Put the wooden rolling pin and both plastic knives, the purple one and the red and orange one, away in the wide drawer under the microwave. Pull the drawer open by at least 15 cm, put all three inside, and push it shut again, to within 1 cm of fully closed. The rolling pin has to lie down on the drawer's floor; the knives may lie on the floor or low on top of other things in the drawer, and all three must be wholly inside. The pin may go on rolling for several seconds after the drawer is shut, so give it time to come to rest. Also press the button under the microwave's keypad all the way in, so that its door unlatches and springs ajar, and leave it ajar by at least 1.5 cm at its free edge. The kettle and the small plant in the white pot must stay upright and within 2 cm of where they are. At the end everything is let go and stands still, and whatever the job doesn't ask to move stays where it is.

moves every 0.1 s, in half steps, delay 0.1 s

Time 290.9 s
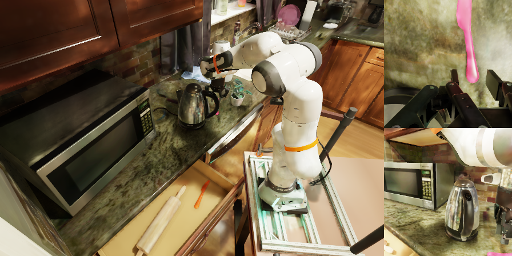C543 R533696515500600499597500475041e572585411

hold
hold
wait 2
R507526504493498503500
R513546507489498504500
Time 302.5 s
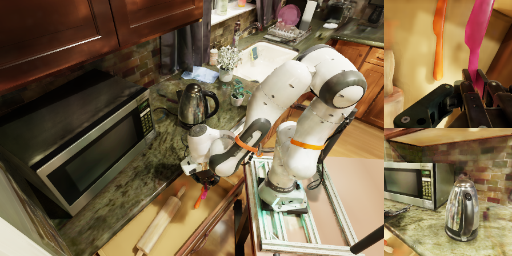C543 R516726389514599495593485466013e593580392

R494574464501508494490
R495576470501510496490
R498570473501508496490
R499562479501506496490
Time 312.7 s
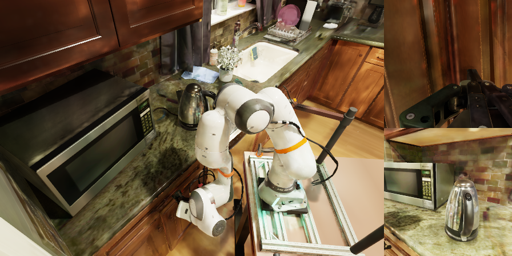C543 R475751396446552566532586459000e538606390

R541438475506500501500
R557408466508498502500
R568380462510500502500
R561344475511500505500
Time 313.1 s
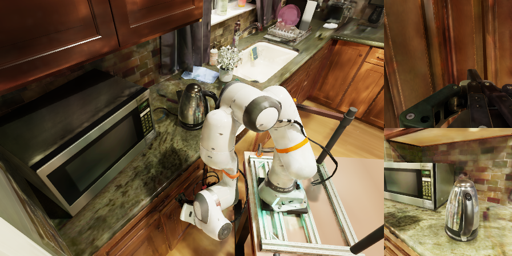C543 R480746389445553565532585458000e542602388

R543364492511498505500
R531348509511498505500
R523342526510498502500
R517328535508498502500
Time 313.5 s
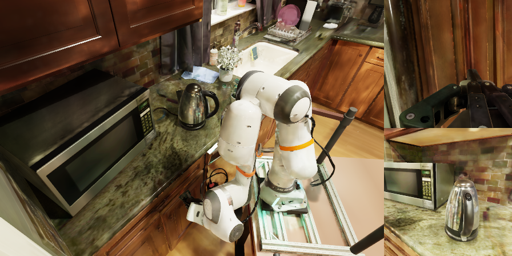C543 R485732384444550566531586461000e555592385

R513360534508498502500
R501362558507498504500
R493368576508498502500
R480392594508500502500
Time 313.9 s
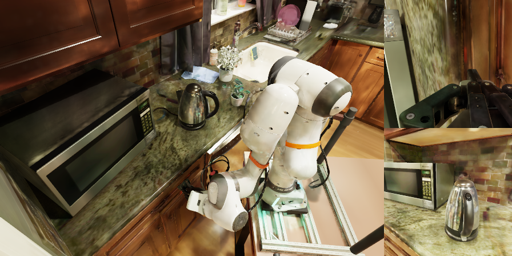C543 R484711387441548565531587463000e579583385

R472412602508502502500
R468434603506500499500
R478456579
R474472578
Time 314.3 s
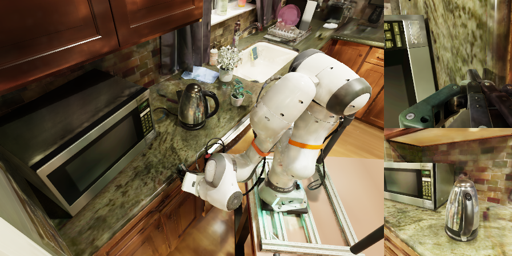C543 R479700399441547566530588464000e590581386

R467478579506498499500
R457482589506498501500
R460484573
R454490574
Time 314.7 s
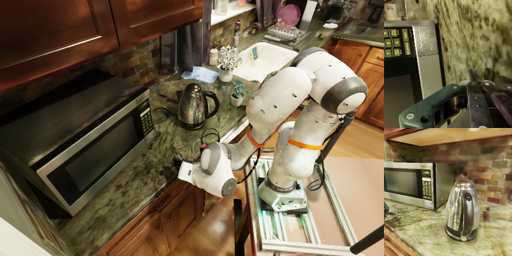C543 R475698410440545566530589466000e590581387

R448494574
R442498583502500500500
R451500571
R448504574
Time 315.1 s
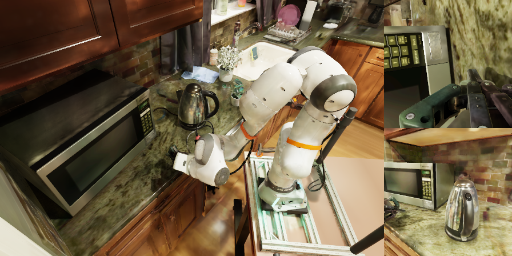C543 R469697420439544566530590468000e586581390

R444506575
R440504581
R447504570
R450508564
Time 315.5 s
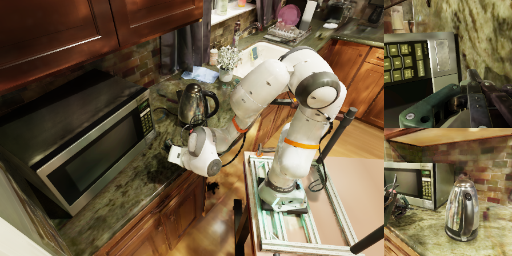C543 R463698430439544566531590468000e580582394

R454508555
R458506550
R463504545
R468502540
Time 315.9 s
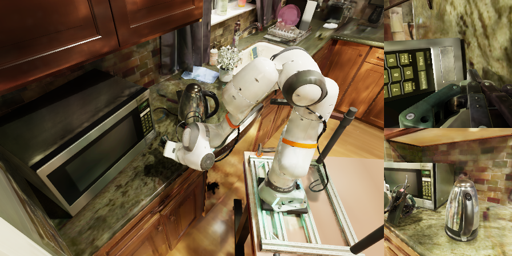C543 R459699437439544566531590468000e575583397

R471500534
R474498531
R477496529
R477496529
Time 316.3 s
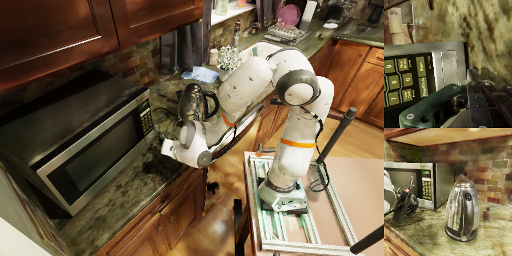C543 R456700440439545566531589468000e572584399

R477496529
R480496526
R482496523
R486494517
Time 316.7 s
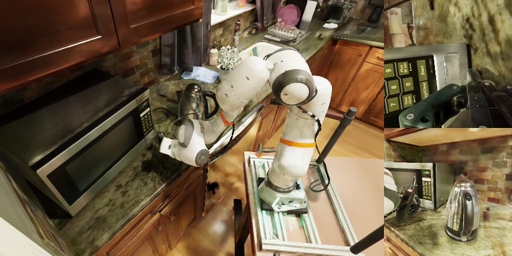C543 R454701442439545566531589468000e570585400

R488492516
R489492514
R491490514
R491492512
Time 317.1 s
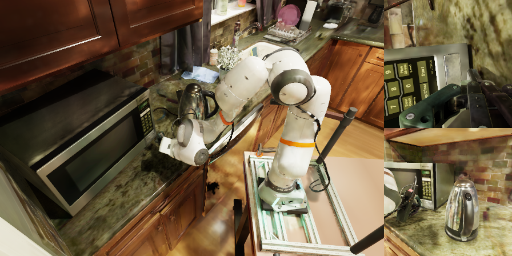C543 R454701443439545566531590468000e570585401

R494496507
hold
hold
R499500496
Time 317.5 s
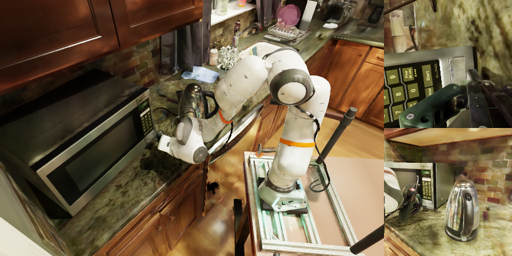C543 R453700445440544566530590467000e569585401

hold
hold
hold
hold
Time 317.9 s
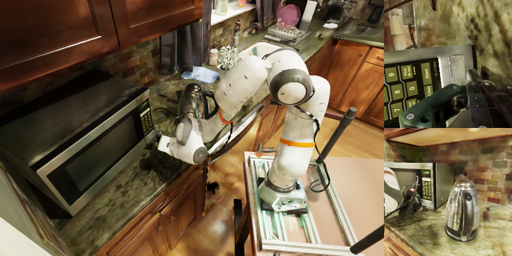C543 R453700444439545566530590467000e569585401

hold
R485498513
R470500524
R461502528
R459508527
R459512525
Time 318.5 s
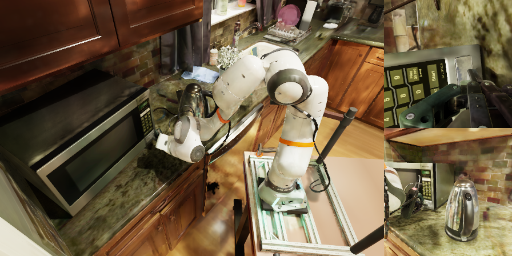C543 R449699447439543567529590467000e568586402

R462514522
R469510517
R466504521
R464500524
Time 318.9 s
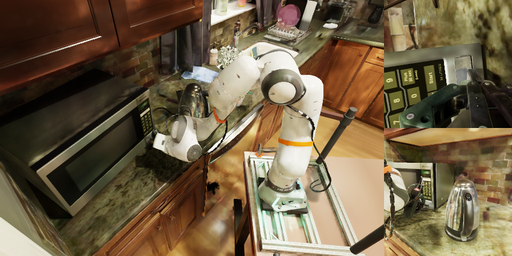C543 R447701448440545566529589466000e565587404

R459498525
R459498527
R457498527
R457500527
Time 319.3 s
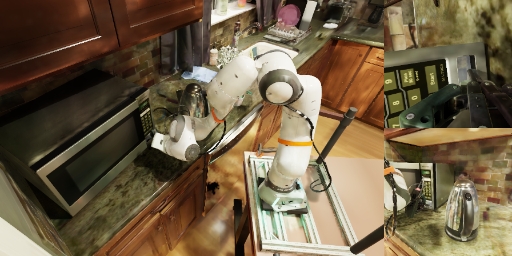C543 R445701449440545566529589466000e563588405

R462498524
R500500500500500500500
hold
R502500500
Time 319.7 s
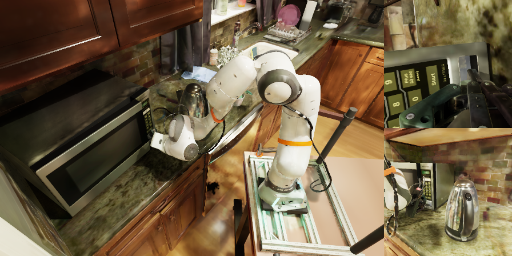C543 R444701450440545566529589466000e563588405

R504498499
R504498499
R507496497
R509496498
R509496498
R531488481
R556480464
R573476451
R587464442
R595452438
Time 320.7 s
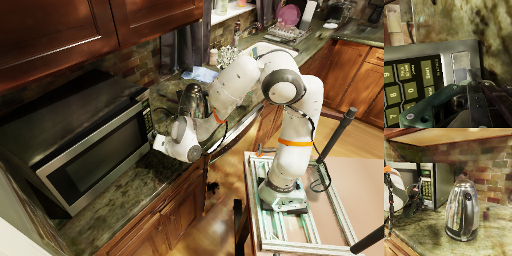C543 R448701445439546565531589466000e566587403

R595446438
R584452448
R578456455502502500540
R572462463502502499540
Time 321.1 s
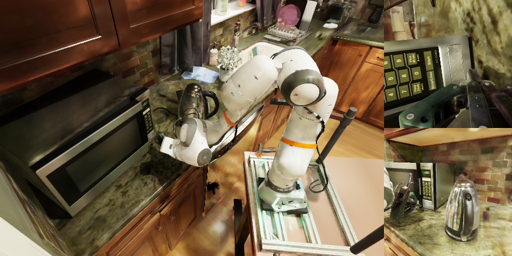C543 R457696437439545565529589466001e576583397

R567466468502502499540
R560470471502502499540
R553474473502502499540
R546478478502502499540
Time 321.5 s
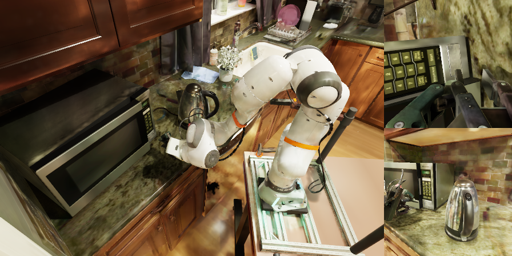C543 R463693433439545565529589466035e584581393

R541480481502502499540
R539482482502502499538
R539484482502502499529
R539484482502502499519
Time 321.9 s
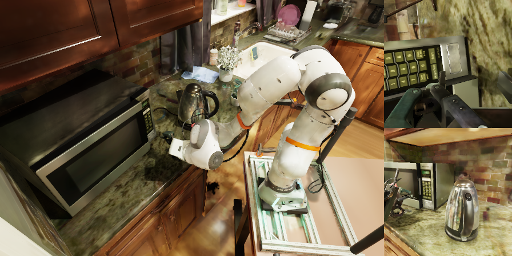C543 R465691430439545565529589466073e588581391

R534486485500502498510
R531488491
R526490494
R524492495
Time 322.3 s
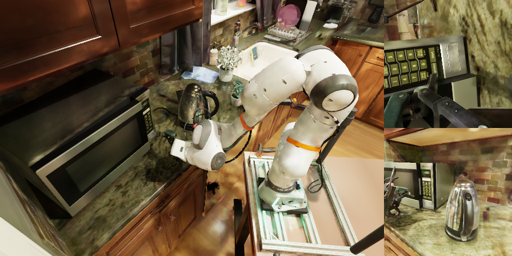C543 R467690429439545565529589466088e590580390

R522492495
R522494495
R519492496
R515494499
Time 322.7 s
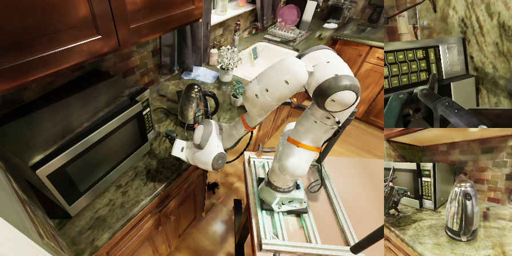C543 R469690428440545566529589466088e592580389

R508496502
R503498503
hold
R498504501
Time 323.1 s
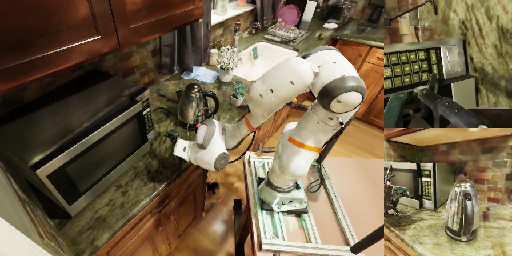C543 R470689428440545566529589466088e594580388

R496504501
R496504499
R496504499
R496504499
R496504499
R496504501
R496504501
R496504501
R496502501
R496500501
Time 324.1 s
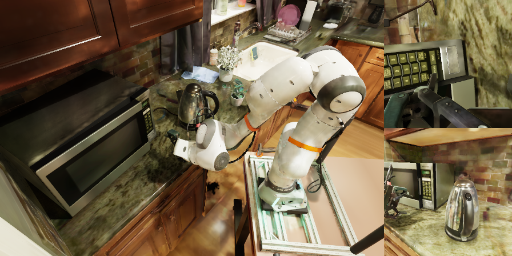C543 R471689428440545566530589466088e594580389

R496500501
R494498501
R496498501
R496498499
hold
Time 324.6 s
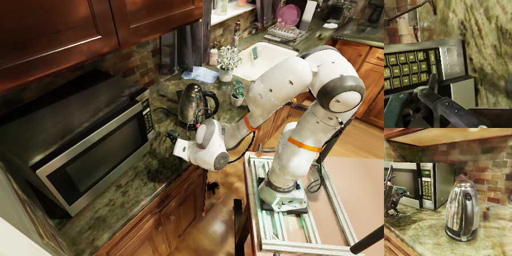C543 R470689428440545566530589466088e594580389

hold
hold
hold
hold
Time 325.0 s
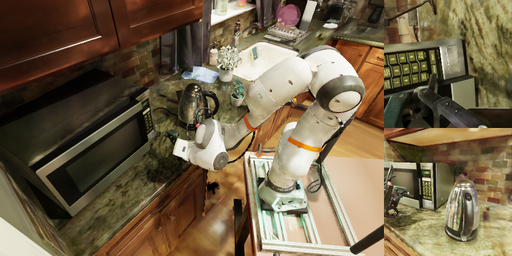C543 R470689428440545566529589466088e594580389

hold
hold
hold
hold
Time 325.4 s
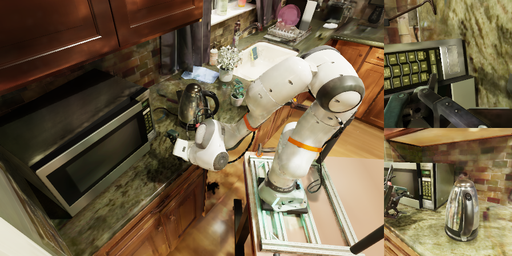C543 R470689428440545566529589466088e594580389

hold
hold
hold
hold
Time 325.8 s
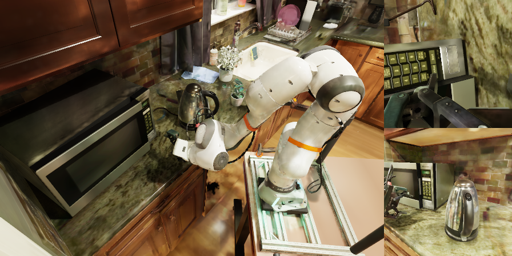C543 R470689428440545566529589466088e594580389

done
